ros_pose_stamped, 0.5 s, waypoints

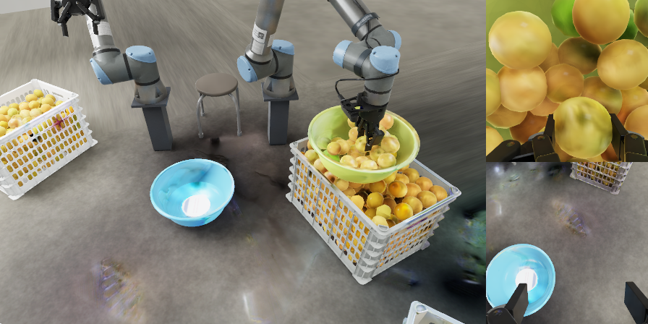R 371 -363 740, 51 2 -86, 0 -100 -2, 88. L 552 517 412, -3 3 -100, -98 -17 2, 50. Camera 1393 104 1114, -74 1 -67, 4 100 -3
right_pose: {position: {x: 0.3706, y: -0.3626, z: 0.7396}, orientation: {x: -0.964, y: 0.005, z: -0.265, w: 0.011}}
right_gripper: {position: 0.0876}
left_pose: {position: {x: 0.5516, y: 0.5174, z: 0.4115}, orientation: {x: -0.766, y: 0.643, z: 0.021, w: 0.003}}
left_gripper: {position: 0.0497}

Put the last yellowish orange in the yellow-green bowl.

right_gripper: {position: 0.0835}
left_pose: {position: {x: 0.5505, y: 0.5172, z: 0.4026}, orientation: {x: -0.768, y: 0.640, z: 0.021, w: 0.002}}
left_gripper: {position: 0.0147}
